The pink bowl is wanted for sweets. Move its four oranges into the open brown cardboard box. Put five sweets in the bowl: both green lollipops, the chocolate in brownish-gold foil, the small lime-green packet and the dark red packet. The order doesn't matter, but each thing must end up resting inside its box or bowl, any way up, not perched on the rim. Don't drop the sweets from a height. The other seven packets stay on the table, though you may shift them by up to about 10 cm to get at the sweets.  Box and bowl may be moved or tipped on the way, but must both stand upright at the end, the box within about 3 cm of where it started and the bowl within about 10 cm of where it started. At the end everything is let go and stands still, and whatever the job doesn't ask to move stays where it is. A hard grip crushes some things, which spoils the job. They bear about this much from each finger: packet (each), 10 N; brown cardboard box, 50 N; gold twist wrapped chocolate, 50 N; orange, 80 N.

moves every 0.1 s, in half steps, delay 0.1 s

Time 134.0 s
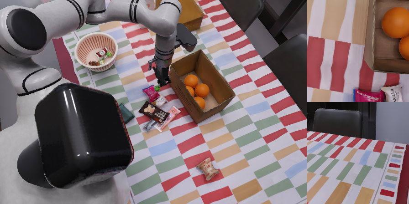C567 R578671201555557561573503431062e490628182 L507678347499600496553497415009e458601365

L440490553494498504492
L462494532e462500508
L462496530e462500505
L452496534496500500492
L436496548495498502492
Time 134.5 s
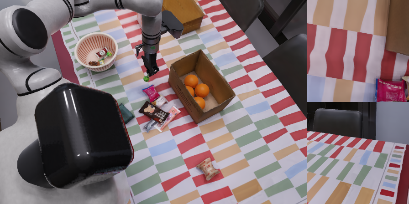C567 R578671201555557561573503431062e490628182 L495675357497600491553494415009e447599369

L462498532
L460498531
L453494537
L437494549497498501492
L463496529
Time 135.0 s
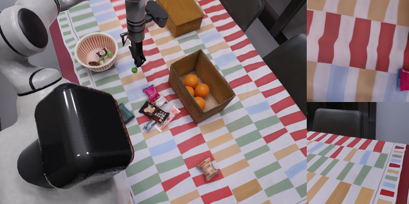C567 R578671201555557561573503431062e490628182 L484674366497599489552492415009e435595371

L460498531500496500492
L451496536502498496492
L436494548
L461496530
L462496530504498500492
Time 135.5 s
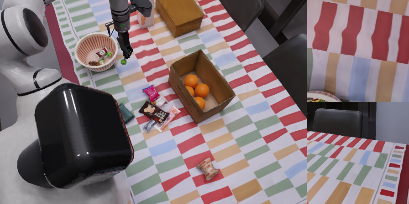C567 R578671201555557561573503431062e490628182 L472673375499599489553491416009e423592370

L453496537
L434496547504498500492
L461496530
L460502527504498500492
L451504536507500499492e464500482
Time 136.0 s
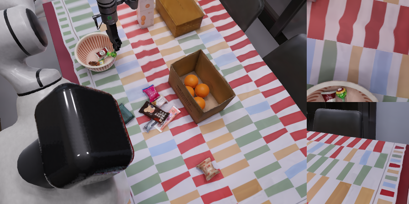C567 R578671201555557561573503431062e490628182 L462672384500600492553493416009e415588369

L433506545508498502492
L457506523
L460518518
L453528526504500500492
L438536530506498501492
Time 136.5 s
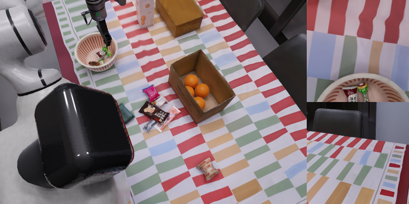C567 R578671201555557561573503431062e490628182 L451674392500600497553497415009e408588365

L445544521
L451552513
L462550505502498501492
L471538504
L479532501
